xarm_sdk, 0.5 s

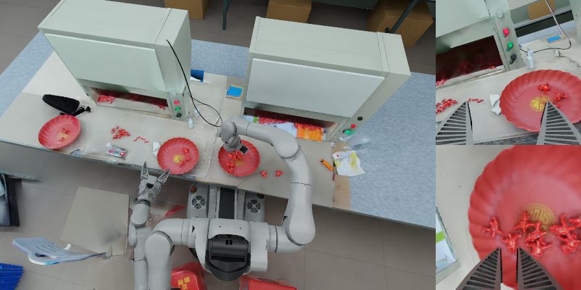R 547 -29 74, 31 -16 -94, -78 52 -35, 24. L 361 391 147, 92 3 -38, -10 -95 -30, 119. Camera -118 33 1321, 48 3 -88, 8 -100 0
right.set_servo_cartesian([547.1, -29.1, 74.3, -159.7, 2.2, -122.8])
right.set_gripper_position(170)
left.set_servo_cartesian([361.1, 390.9, 147.2, -141.9, -61.1, -40.3])
left.set_gripper_position(840)

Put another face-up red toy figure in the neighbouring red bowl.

right.set_servo_cartesian([554.2, -66.0, 67.2, -158.8, 0.4, -122.5])
right.set_gripper_position(180)
left.set_servo_cartesian([361.2, 390.8, 147.3, -141.9, -61.1, -40.3])
